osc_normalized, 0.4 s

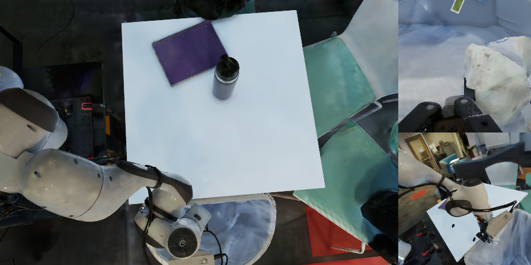R 473 -388 73, 0 -3 -100, -100 1 0, 46. Camera 529 -256 1116, 3 18 -98, 99 -12 0

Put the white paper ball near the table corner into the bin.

[0.066, -0.251, -0.183, 0.004, 0.004, -0.096, 0.84]
